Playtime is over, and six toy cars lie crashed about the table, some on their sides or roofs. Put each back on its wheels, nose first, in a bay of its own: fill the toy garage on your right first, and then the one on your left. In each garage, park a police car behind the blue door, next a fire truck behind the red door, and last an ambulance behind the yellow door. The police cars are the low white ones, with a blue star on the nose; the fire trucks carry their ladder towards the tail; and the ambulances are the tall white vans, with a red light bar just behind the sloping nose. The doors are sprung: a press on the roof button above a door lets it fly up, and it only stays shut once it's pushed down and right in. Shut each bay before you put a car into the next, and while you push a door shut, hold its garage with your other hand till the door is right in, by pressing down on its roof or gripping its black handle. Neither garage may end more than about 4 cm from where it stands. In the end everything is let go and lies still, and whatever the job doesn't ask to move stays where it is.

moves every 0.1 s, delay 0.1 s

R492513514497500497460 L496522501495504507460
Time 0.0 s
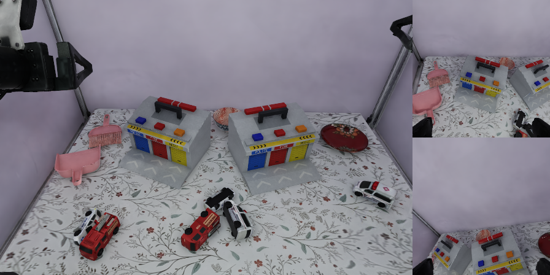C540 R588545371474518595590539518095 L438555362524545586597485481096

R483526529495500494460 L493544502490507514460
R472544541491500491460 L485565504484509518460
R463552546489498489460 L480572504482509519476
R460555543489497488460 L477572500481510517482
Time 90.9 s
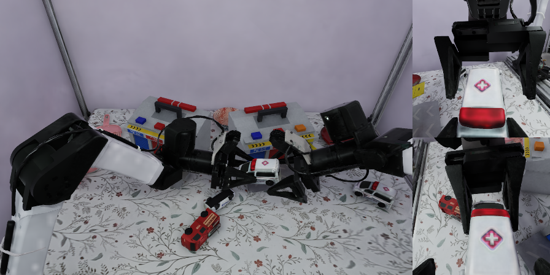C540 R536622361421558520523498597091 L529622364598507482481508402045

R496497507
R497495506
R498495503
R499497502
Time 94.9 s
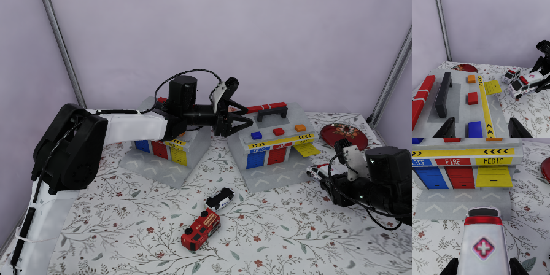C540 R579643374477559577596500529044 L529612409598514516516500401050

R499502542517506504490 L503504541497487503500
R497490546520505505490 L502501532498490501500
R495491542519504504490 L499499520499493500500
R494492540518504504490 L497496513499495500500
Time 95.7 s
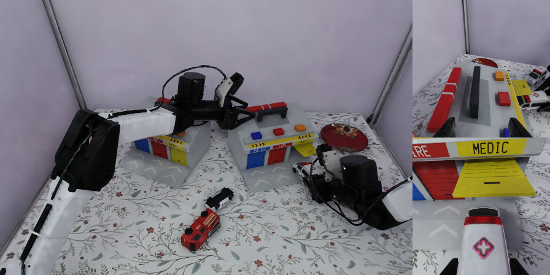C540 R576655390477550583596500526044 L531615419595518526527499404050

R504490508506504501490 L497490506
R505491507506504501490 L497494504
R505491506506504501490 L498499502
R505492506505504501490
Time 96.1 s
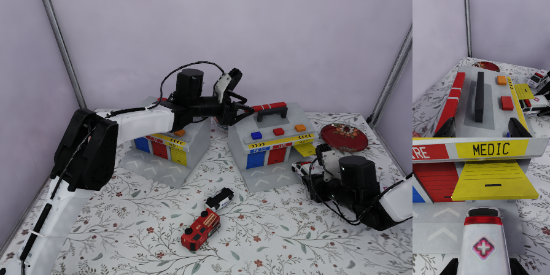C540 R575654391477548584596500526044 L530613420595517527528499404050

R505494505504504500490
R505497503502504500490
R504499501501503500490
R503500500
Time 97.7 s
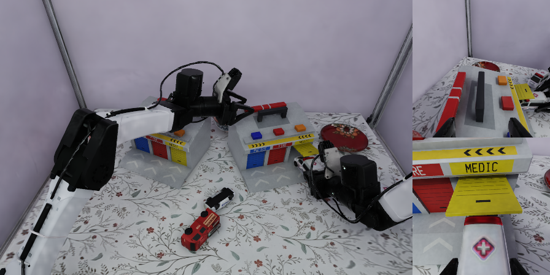C540 R577652392480545587597500522044 L530613420595517527528499404050

R500502498
R500502499
R500502499
R497500506502498500490 L508504498499500501500
R494497514504497500490 L516508496
R493498521505497500490 L521512499
R490493529507497501490 L524516501
R489489533509498501490 L525517502
R490491533509498500490 L523516503
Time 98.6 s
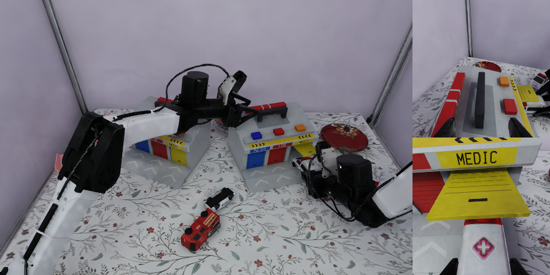C540 R576656397480545587597501522044 L535617421595517528528500404050

R490492532509498500490 L519513506
R490494532508498499490 L516511507
R491495529507498499490 L512510507498499500500
R492496526506498499490 L510511506
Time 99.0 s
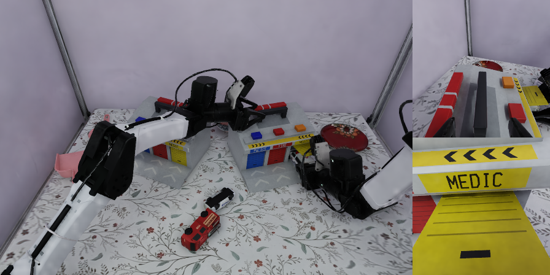C540 R574656406480541589598500522044 L540620424595516528528500404050

R494496517505498499490 L508510504
R496496510504498499490 L508508502
R497495506503498498515 L506504500
R496495505503498498515 L505503499
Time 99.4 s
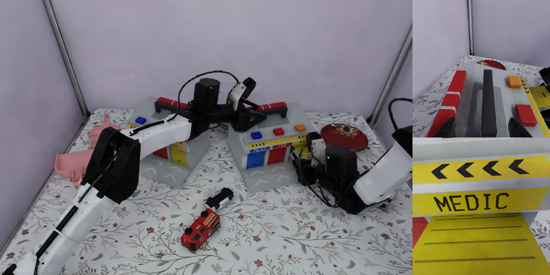C540 R573657409479539590597501522044 L541622426594516529529500404050

R496495505503498498515 L503503498
R497495505503498498500 L503503498
R497495504502498499500 L503503498
R497495504 L503503498
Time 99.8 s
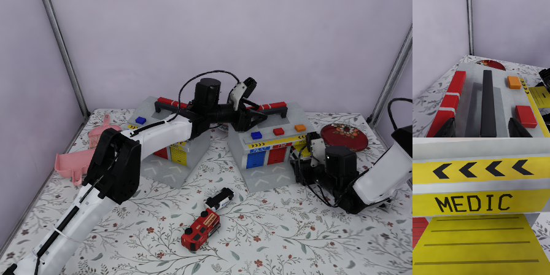C540 R573656409479539590597499523058 L541622426594517529529500404050

R498496502 L503503498
R501497489503501502500 L503503498
R503497475505502504500 L503503498
R506506465502502503500 L502503499
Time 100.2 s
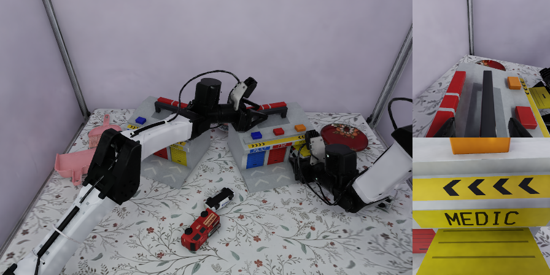C540 R573655409478535591597499524058 L542622426594517529529499404050

R508515461498502502500 L501503499
R504507474499502502460 L500504499
R502499486501502503460 L500504500
R501496493501503503460 L499504500
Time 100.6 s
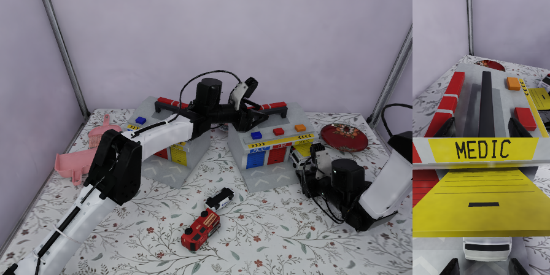C540 R574659401478537590597498525019 L542622425594517529529499404050

R501497494500502503481 L499503500
R501500493499502502489 L499503500
R501501493499502502500 L499503500
R501501493499502502500 L499503500
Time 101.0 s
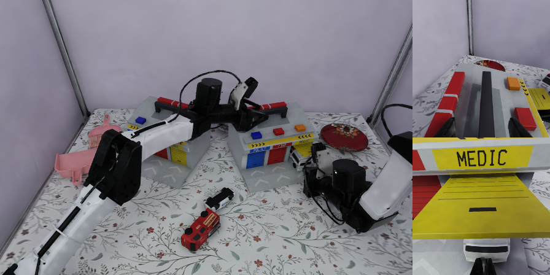C540 R575659400478536591597499524000 L542622425594517529529499404050

R500499496 L499503500
R500499509499501501500 L499503500
R500501521 L499503500
R496501531500499499500 L500503500
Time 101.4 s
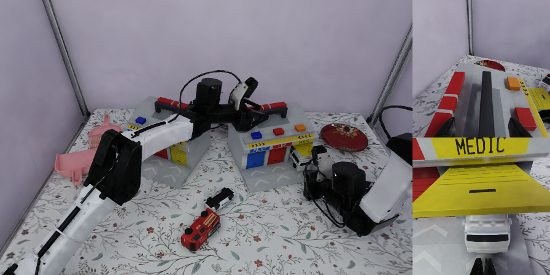C540 R574659400479537591597501523000 L542622425594517529529499404050

R494504536500498498500 L500503500
R495512534498498497500 L499503500
R495518531497498497500 L500503500
R496518527497498497500 L500503500
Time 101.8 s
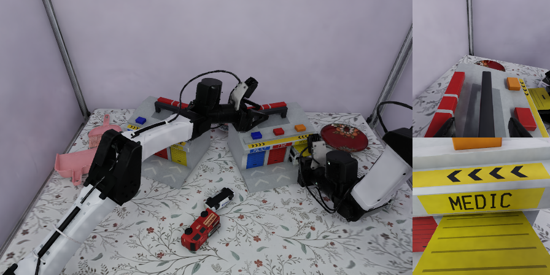C540 R572656410479532592598502522000 L542622425594517529529499404050

R496515525498498497500 L499503500
R498514516497498496500 L500503500
R500513510497498496500 L500503500
R502508496498498497500 L500503500500500501460
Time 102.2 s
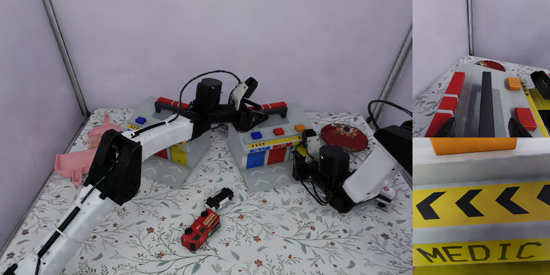C540 R570656416479530593598502522000 L542622425594516529529499404050

R503503485500499497500 L499503500500500501460
R509506464496499497500 L500503499500500500464
R515505448493500496500 L499503501499499500486
R516496440489500495500 L499503501499499500487
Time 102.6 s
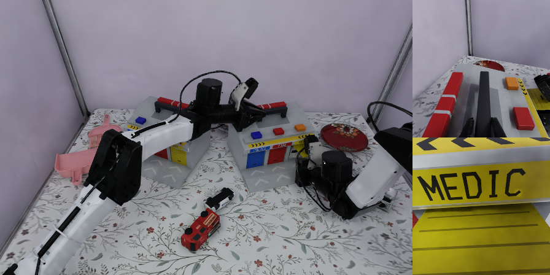C540 R573660406479536591598501522000 L542622425595516528528500404014

R516492439486500493500 L499503501499499500487
R512476451488499494500 L499503501
R510466460491498495500 L499503500
R503450494497498498500 L499503501
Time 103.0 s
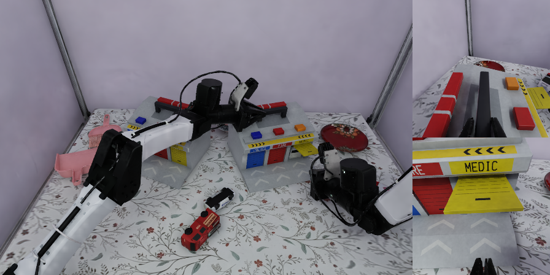C540 R577650392479540589597500522000 L542622425595516528528500404014

R497441520502498501500 L499503501
R494471535499499499500 L499503501
R493497540496500497500 L499503500
R498518525493500496500 L499503500
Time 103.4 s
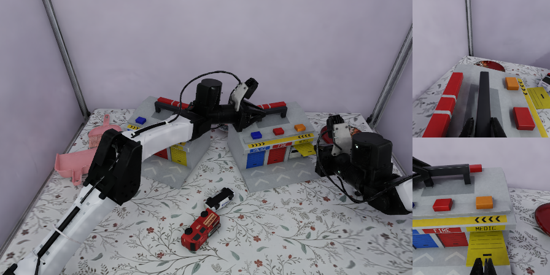C540 R575628399478530593598502522000 L542622425595516528529500404014

R500528512490499495500 L499503501
R502517505493499496500 L500503501
R502507505497499497500 L500503501
R501504506498499498500 L500502500
